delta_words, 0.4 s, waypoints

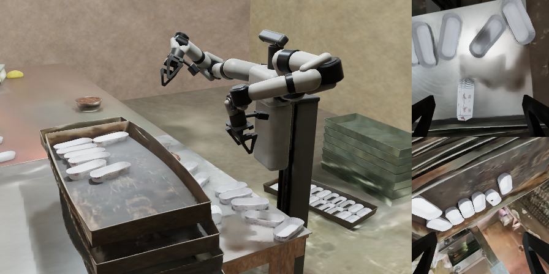R -157 429 1844, -31 74 -60, 31 -52 -80, 89. L 137 603 1556, 24 97 8, 34 0 -94, 89. Camera 914, 0 34 94, 100 0 0

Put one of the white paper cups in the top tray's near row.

R right 46 down 66 near 29 tipaway 15 ccw 6 tipright 15 L right 0 tipaway 0
